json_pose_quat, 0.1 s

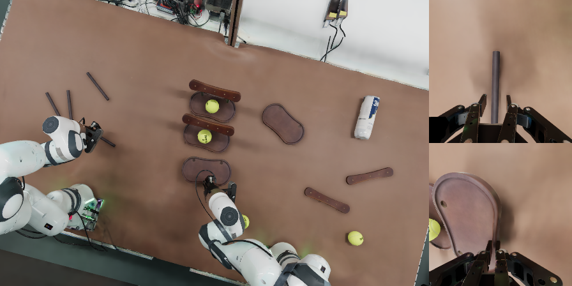R 242 -60 92, 17 34 -92, -95 -19 -25, 7. L 311 531 26, -2 -11 -99, -97 24 -1, 37. Camera 367 -64 1436, 6 1 -100, 28 -96 1
{"right": {"position": [0.242, -0.060, 0.092], "rotation": [0.192, -0.771, 0.605, 0.038], "gripper": 0.007}, "left": {"position": [0.311, 0.531, 0.026], "rotation": [0.043, 0.613, -0.788, 0.040], "gripper": 0.037}}

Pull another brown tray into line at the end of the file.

{"right": {"position": [0.237, -0.005, 0.058], "rotation": [0.226, -0.722, 0.653, 0.018], "gripper": 0.000}, "left": {"position": [0.316, 0.536, 0.017], "rotation": [0.039, 0.611, -0.790, 0.028], "gripper": 0.036}}
